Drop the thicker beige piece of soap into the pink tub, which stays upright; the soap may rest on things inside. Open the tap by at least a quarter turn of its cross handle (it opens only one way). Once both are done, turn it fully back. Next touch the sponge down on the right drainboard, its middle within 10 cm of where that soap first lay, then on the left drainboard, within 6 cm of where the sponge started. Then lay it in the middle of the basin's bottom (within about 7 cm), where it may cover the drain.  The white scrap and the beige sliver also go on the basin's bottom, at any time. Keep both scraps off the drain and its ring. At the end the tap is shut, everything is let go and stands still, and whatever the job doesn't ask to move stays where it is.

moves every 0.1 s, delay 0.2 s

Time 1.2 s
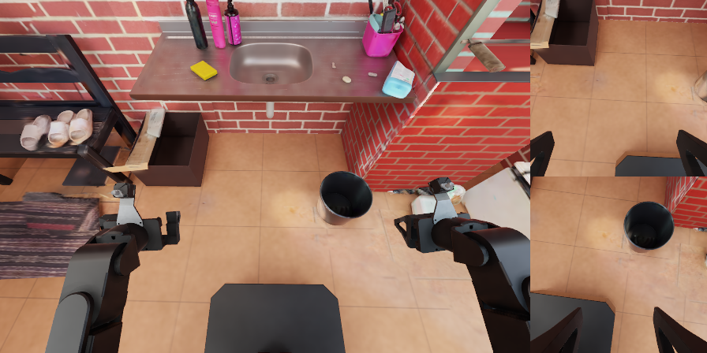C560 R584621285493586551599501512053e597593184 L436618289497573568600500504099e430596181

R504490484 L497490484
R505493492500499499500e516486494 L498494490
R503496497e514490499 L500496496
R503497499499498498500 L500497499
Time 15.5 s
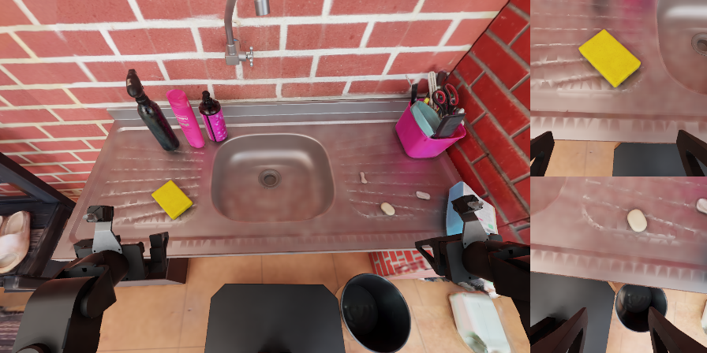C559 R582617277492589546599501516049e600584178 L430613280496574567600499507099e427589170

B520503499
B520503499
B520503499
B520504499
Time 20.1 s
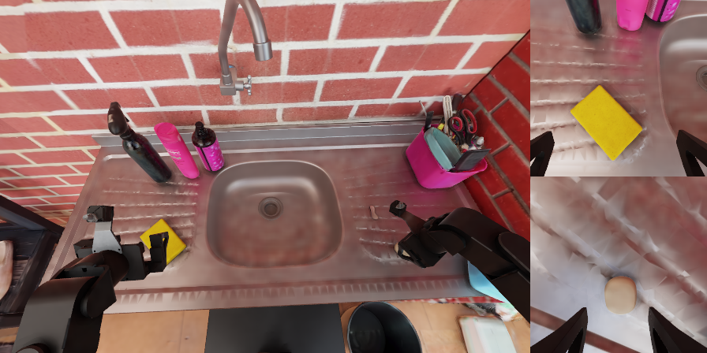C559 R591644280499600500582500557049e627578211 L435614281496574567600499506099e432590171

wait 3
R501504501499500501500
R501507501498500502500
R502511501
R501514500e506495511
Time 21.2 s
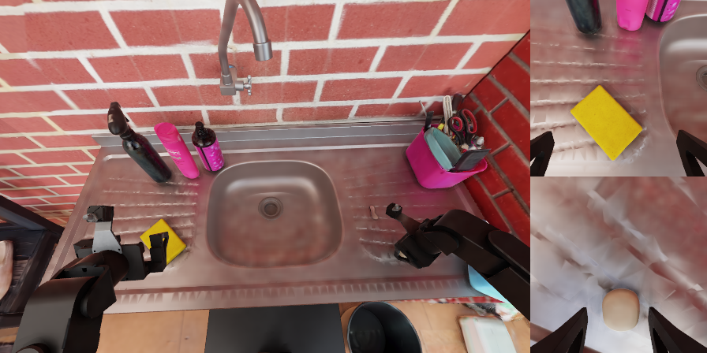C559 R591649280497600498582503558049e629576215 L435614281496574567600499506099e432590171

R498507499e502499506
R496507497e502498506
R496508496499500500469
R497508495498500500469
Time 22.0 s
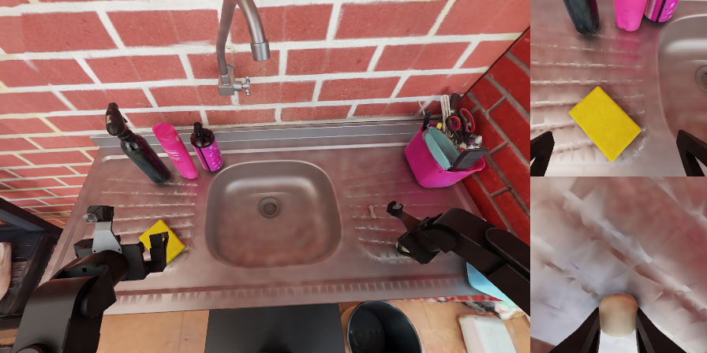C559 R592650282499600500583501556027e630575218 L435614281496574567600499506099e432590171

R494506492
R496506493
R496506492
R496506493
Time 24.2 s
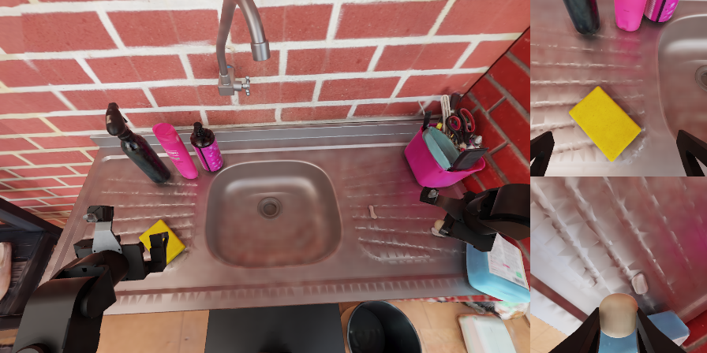C559 R608620291509598519548479585027e645546224 L435614281496574567600499506099e432590171

R553467548513482489490
R554475546512486490490
R549478543511487492490
R540482534508490494490
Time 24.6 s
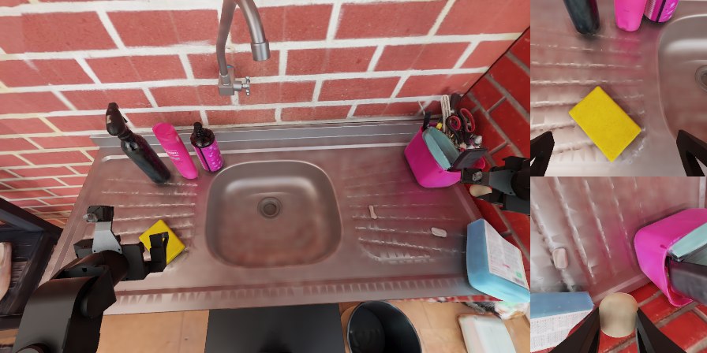C559 R625608309512591539516460590027e648534227 L435614281496574567600499506099e432590171

R531485525506494495490
R519492514503496496490
R510496507
R505496505
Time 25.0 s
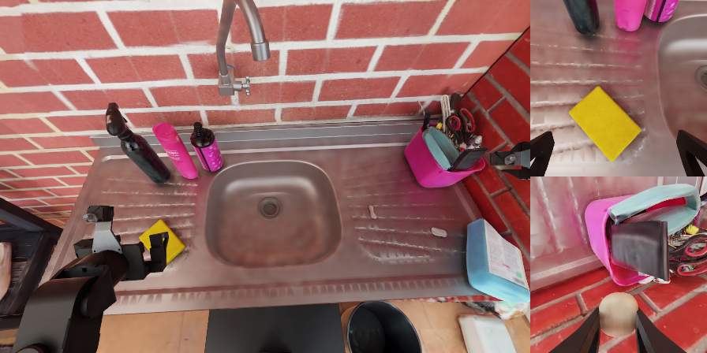C559 R637603319512587548502452588027e648533228 L435614281496574567600499506099e432590171

R502497504
R500498503
R500498502
R500498503
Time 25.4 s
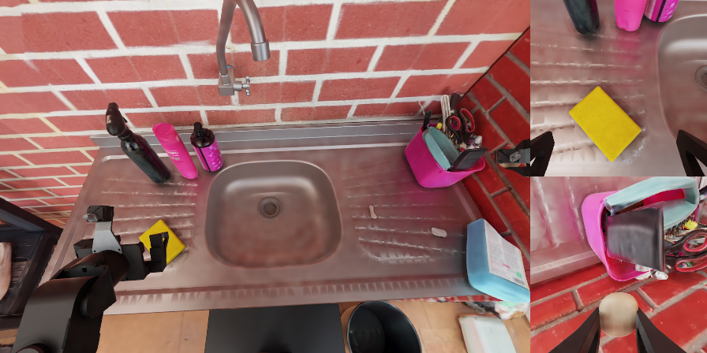C559 R638602319513587547501452588027e648533229 L435614281496574567600499506099e432590171

R500499502
R500498503
R499499502
R499499502
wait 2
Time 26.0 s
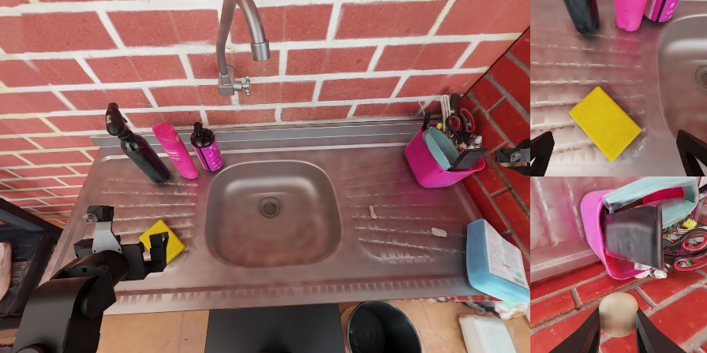C559 R639602320513587548501452588027e648533229 L435614281496574567600499506099e432590171

R500502503
R501504506
R503510516
R502520522
R502523527500502503490
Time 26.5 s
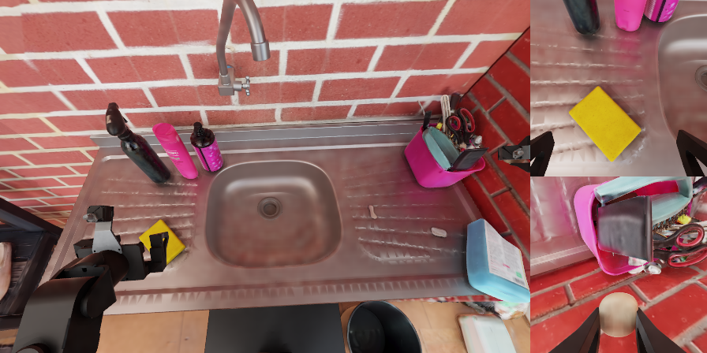C559 R641601323515586549499451587027e647535231 L435614281496574567600499506099e432590171

R504522526
R505518521
R503516516
R501512509
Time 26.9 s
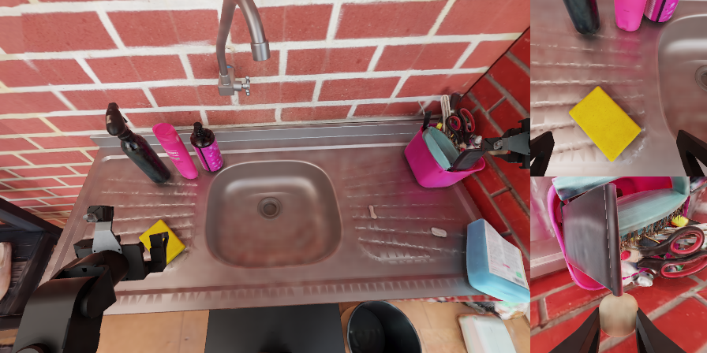C559 R643608333514586550500450586027e645543239 L435614281496574567600499506099e432590171

R499509504
R498506501
R497505501
R497505501500500501524
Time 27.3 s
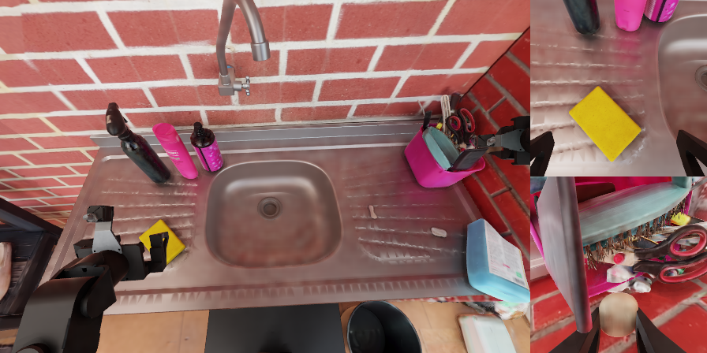C559 R644610335515586549501450587027e644545242 L435614281496574567600499506099e432590171

R496505501500500500524
R496505500499500500517
R496505500
R499503500
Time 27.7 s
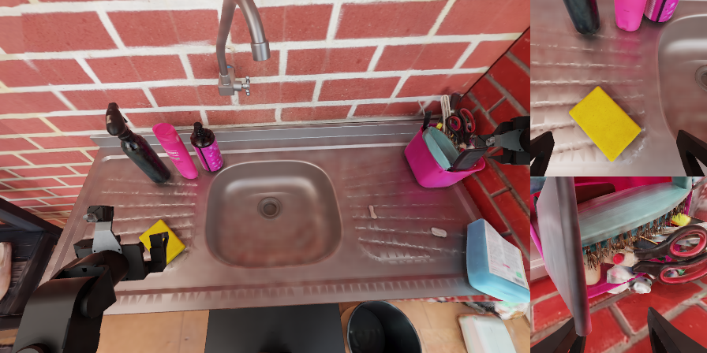C559 R643610336514586549501450587049e644545242 L435614281496574567600499506099e432590171

hold
hold
hold
hold
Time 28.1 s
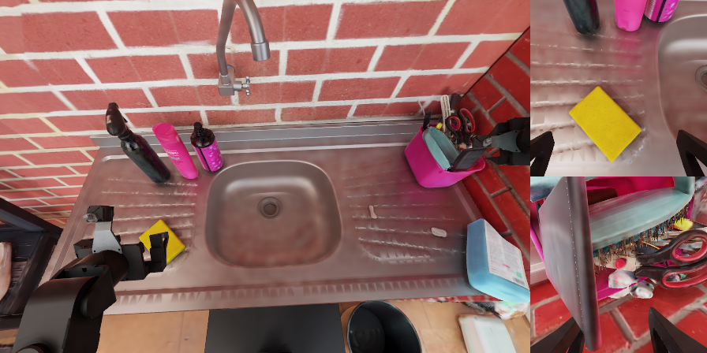C559 R643611336514586549501451587049e643545242 L435614281496574567600499506099e432590171

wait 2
R499500496
R498499491499500501500
R492498470497501502500
R488496453495502503500
R487505442490502502500
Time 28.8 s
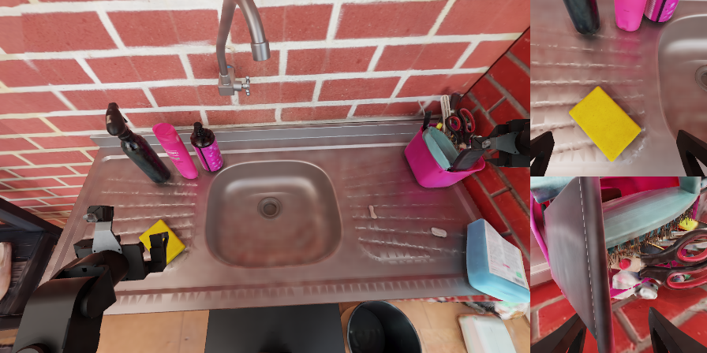C559 R640613332512588546505453588049e644545239 L435614281496574567600499507099e432590171

R482516444487504504500
R473536451484505507500
R474547457482505507500
R472550465483507509494
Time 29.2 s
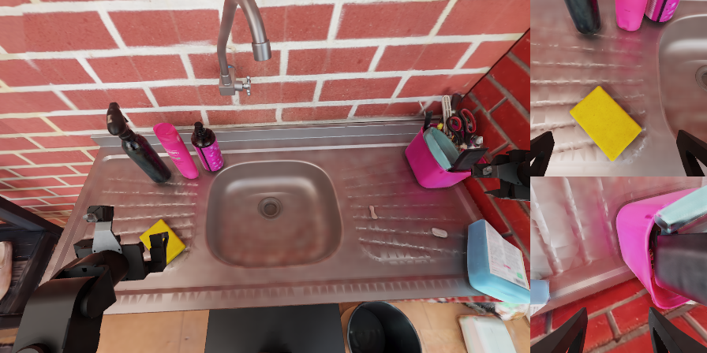C559 R634621308511596528514471595049e646544231 L435614281496574567600499506099e432590171

R472555463482507509494
R481544469486506506495
R487532476489505505500
R492518485493503504500
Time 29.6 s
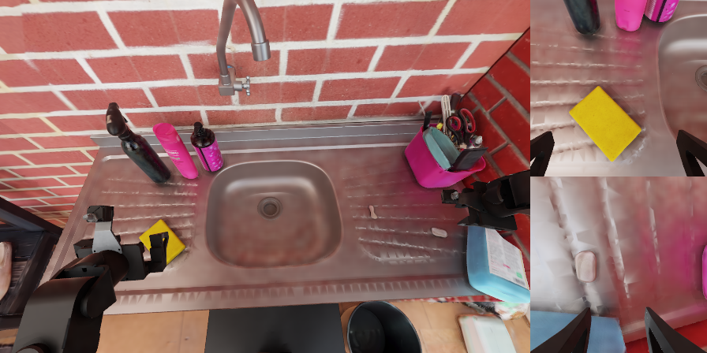C559 R624639297502600506524493597043e643552232 L435614281496574567600499506099e432590171

R495511492496502502500
R497504496
R496502497
R496501498
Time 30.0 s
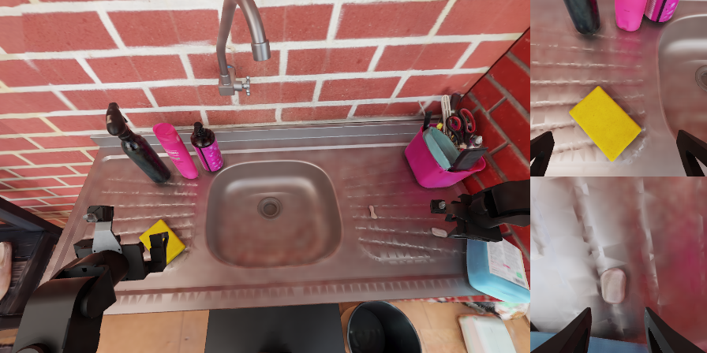C559 R623643293501600500526500596043e641556233 L435614281496574567600499506099e432590171

R497501498
R497501498
R497501498
R498501498
R498501499
R499501499
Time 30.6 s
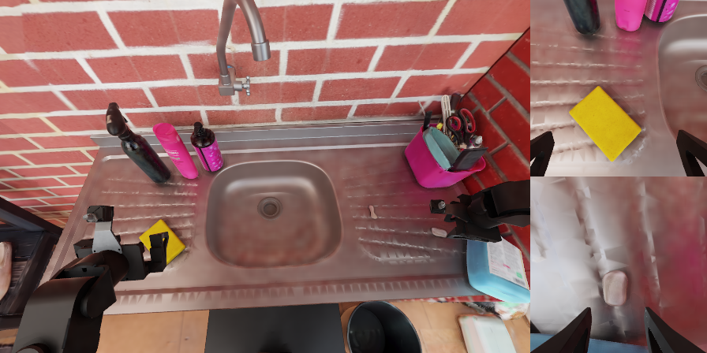C559 R622643293500600500527500596043e641556233 L435614281496574567600499506099e432590171

hold
hold
R497505499499503501500
R495510498499505502500
R497514499499503501500
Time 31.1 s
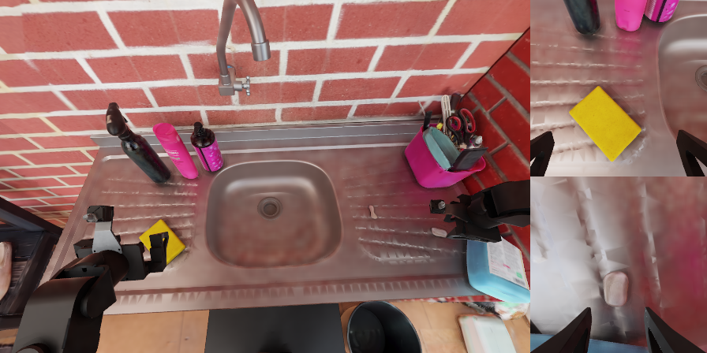C559 R621644292498600499528501596043e641557233 L435614281496574567600499506099e432590171

R500514499
R503510501
R503507502
R505505503
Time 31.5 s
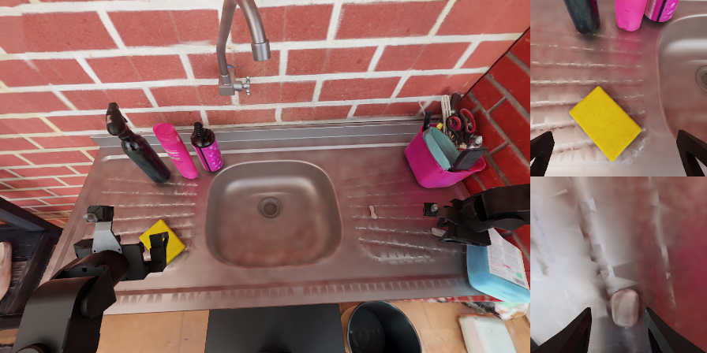C559 R619649291497600497530504595043e639560233 L435614281496574567600499506099e432590171

R504506503
R501506502
R500508500
R499508500
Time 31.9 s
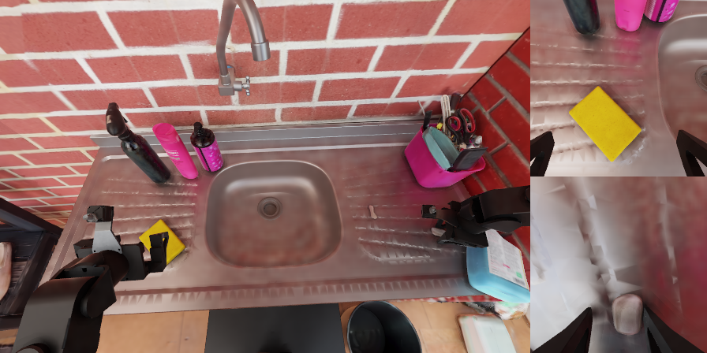C559 R620650291496600497530504595041e639560234 L435614281496574567600499506099e432590171

R499507500
R499507500
R499507500
R499507500500500499471
R499508500500500499471
R499507496499500500484
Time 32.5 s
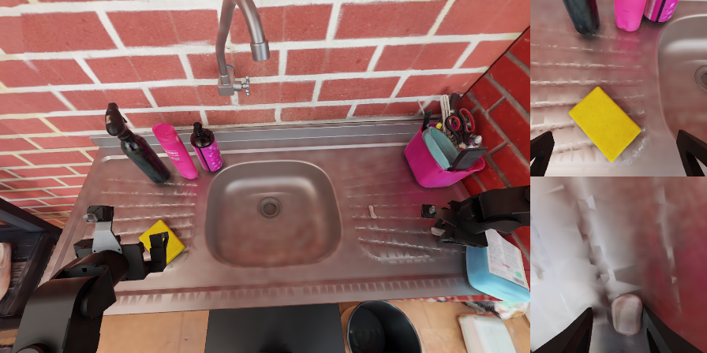C559 R620650293497600500531501595028e639560234 L435614281496574567600499506099e432590171

R498507495499500500490
R500502496498500500490
R502497497498499500490
R501486499
R503476502
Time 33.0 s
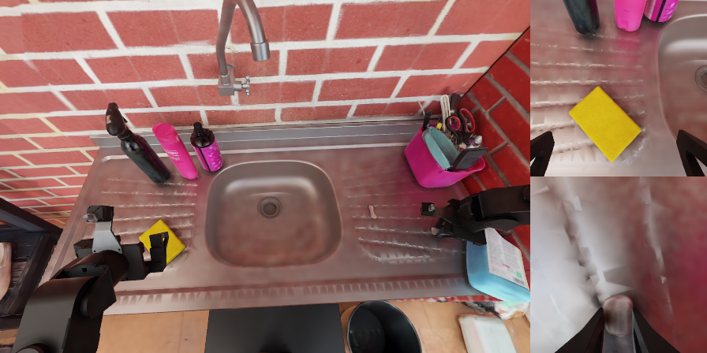C559 R620650292497600498531502595022e639560234 L435614281496574567600499506099e432590171

R506477503
R510480504502499497490
R508488502
R505492503
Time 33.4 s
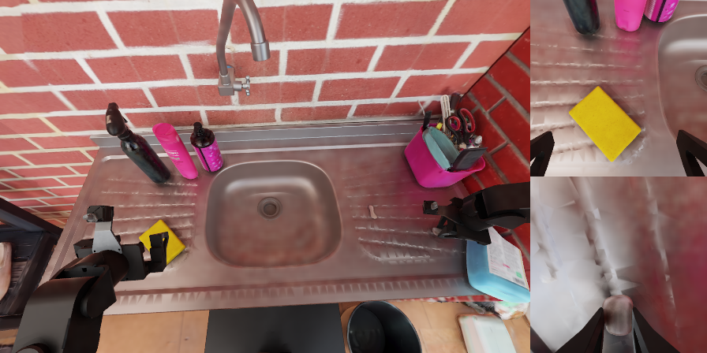C559 R619645291496600496531505595022e640559233 L435614281496574567600499506099e432590171

R506493502
R506493503
R506493503
R507493503
R506494503
